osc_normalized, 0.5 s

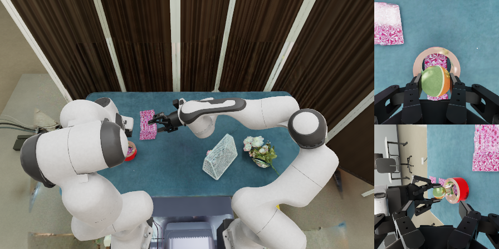R 440 180 208, -6 86 -50, 3 -50 -86, 70. L 395 345 109, 0 -6 -100, -100 -6 1, 39. Camera -152 26 1131, 55 0 -83, 3 -100 3

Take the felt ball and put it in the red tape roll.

[0.000, 0.000, 0.000, 0.000, 0.000, 0.000, -0.66, -0.007, 0.007, -0.177, 0.012, -0.002, -0.001, 0.99]
